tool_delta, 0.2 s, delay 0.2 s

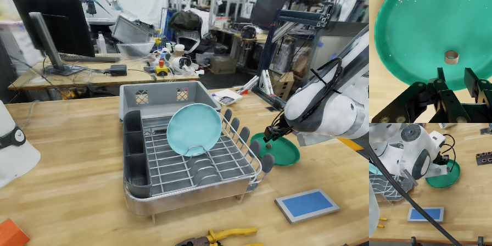R 355 433 528, -13 93 35, -95 0 -32, 32. Camera 480, 3 58 81, 100 -5 0

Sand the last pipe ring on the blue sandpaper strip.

R502499499501500498500
